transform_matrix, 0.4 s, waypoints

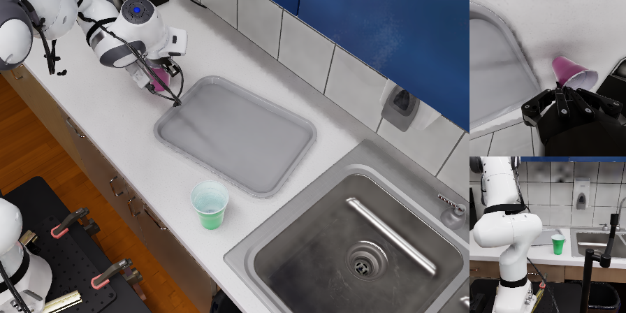R 638 248 100, 32 27 -91, 1 96 29, 7. Camera 104 -623 1063, 39 43 -81, 74 -68 0
matrix: -0.947 0.012 0.321 0.638 0.103 0.958 0.268 0.248 -0.305 0.287 -0.908 0.100; gripper: 0.007

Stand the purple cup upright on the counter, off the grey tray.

matrix: -0.947 0.010 0.321 0.639 0.101 0.958 0.268 0.248 -0.305 0.287 -0.908 0.100; gripper: 0.012
